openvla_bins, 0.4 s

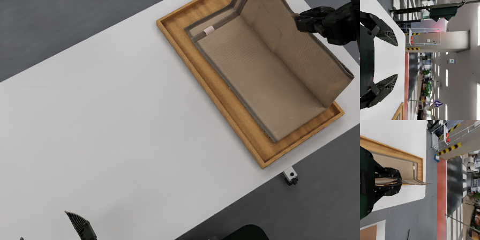R 277 -233 926, -38 -30 87, 84 -52 19, 9. L -279 195 809, -53 -79 33, 85 -50 17, 94. Camera 995, 0 -34 -94

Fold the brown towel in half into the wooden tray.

128 128 128 128 128 128 0 128 128 128 128 128 128 255
